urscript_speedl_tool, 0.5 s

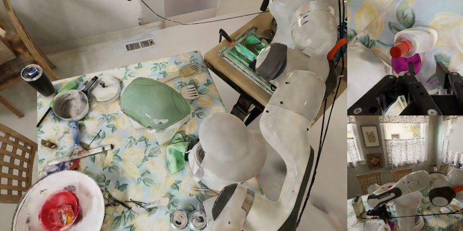R 180 885 43, 18 95 24, -44 29 -85, 37. Camera 962, 1 89 46, 100 -1 0

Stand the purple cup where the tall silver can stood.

speedl(in_tool([-0.004, 0.007, 0.034, 0.00, 0.00, 0.00]), a=5)
rq_move(147)
